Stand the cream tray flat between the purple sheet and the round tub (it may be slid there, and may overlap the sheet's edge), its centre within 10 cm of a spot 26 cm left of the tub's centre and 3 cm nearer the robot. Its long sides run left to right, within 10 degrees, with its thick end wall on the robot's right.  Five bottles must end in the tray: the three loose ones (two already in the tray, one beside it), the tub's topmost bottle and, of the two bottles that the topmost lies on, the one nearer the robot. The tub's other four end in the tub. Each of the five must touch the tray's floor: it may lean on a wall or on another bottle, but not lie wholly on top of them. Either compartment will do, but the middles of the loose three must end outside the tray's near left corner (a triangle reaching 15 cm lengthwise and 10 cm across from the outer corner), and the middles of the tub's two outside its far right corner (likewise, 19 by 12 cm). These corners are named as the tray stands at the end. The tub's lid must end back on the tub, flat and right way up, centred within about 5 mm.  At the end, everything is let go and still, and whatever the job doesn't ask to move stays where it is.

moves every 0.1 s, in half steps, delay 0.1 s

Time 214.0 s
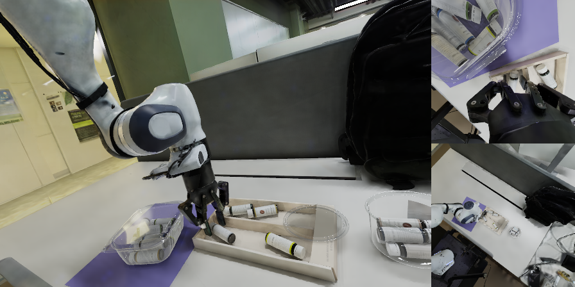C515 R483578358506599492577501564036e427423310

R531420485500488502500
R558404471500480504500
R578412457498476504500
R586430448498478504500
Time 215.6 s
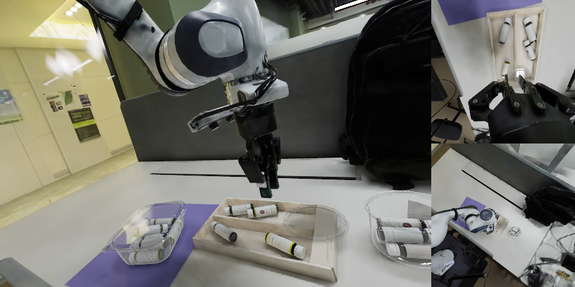C515 R518551342502600496559502581029e438415294

R596524473494482503500
R581526480494486503500
R584526478496486502500
R587526480496484504500
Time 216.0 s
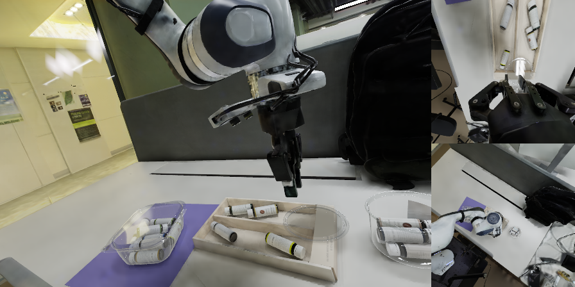C515 R529551337501600495553504584029e443417294

R596524477496482504500
R581524482498486504500
R585526482498488504500
R587528480498486504500
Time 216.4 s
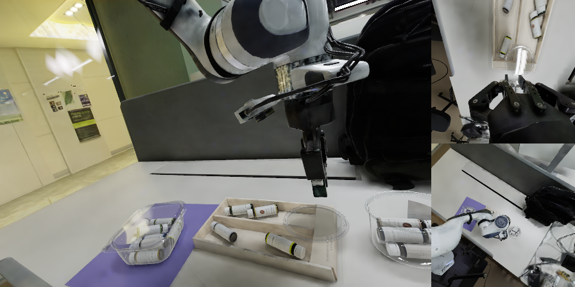C515 R539550332500600494548505588029e448420294

R596528477499484506500
R581528482498486504500
R581536482498486504500
R575542487498486504500
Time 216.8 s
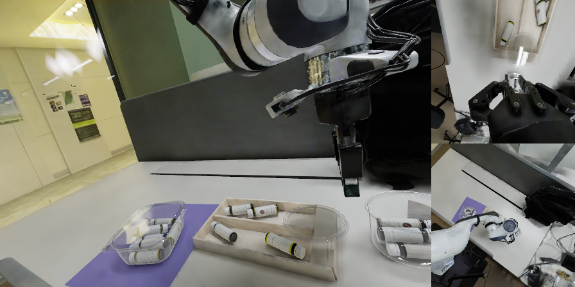C515 R550550328499600494542506591029e454425293

R571546489498488504500
R567546490498488504500
R559544490498490504500
R546546496498492504500
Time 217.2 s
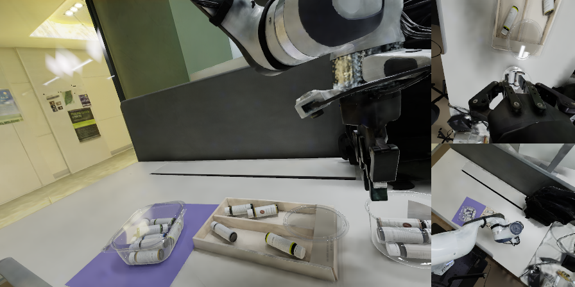C515 R558553325499600494537506593029e460429293

R534548501
R526548504
R520548504
R520548502
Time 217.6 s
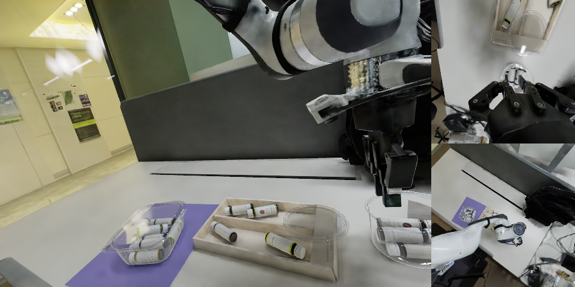C515 R561556324498600493535507593029e463433294

R520546500
R520544500
R520538500
R518532502
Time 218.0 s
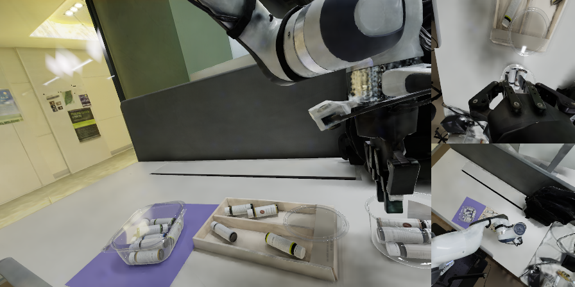C515 R561558324497600493535508593029e464435294

R518528502
R516528504
R514528503
R514526501
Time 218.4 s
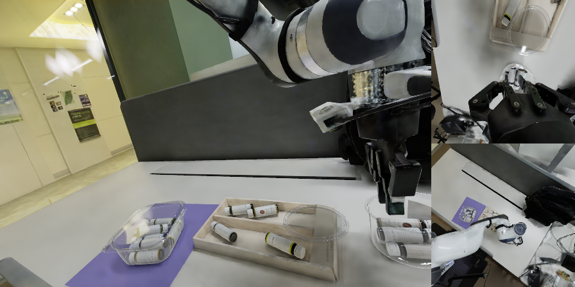C515 R562559324497600493534508594029e465436294

R512520501
R508510501
R504502504
R500496504
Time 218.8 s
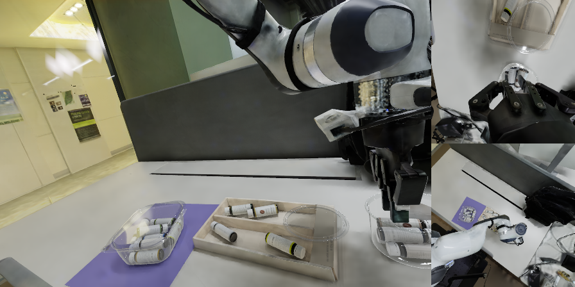C515 R564563324496600493534508594029e467439295

R500494502
R498494500
R496496498
R496496498
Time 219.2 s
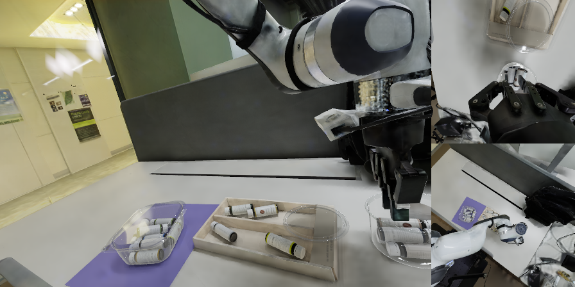C515 R564563325497600493534508594029e467439295

R496496498
R496496498
R496496498
R496496498
R496496498
R496496496
R496498496
R496500496
R496500496
hold
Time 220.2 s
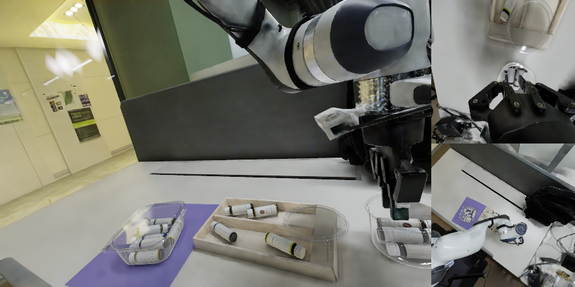C515 R564562324497600493534507594029e467439295

hold
hold
hold
hold
